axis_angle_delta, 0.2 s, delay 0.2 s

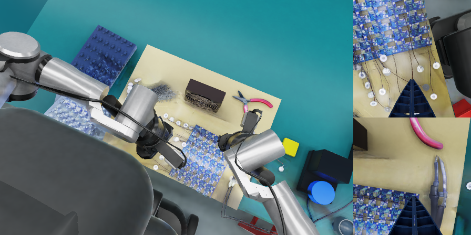R 314 -241 26, 21 2 -98, 9 -100 0, 0. L 212 -26 44, -8 -24 -97, -95 30 0, 0. Camera 147 -111 893, 20 9 -98, 41 -91 0

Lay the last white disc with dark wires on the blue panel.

right position: -0.2 0.0 -0.2; rotation: -0.01 0.99 -0.10 0.4
left position: 0.0 -0.6 -2.4; rotation: -0.10 -0.57 -0.81 0.3; gripper: 0.0
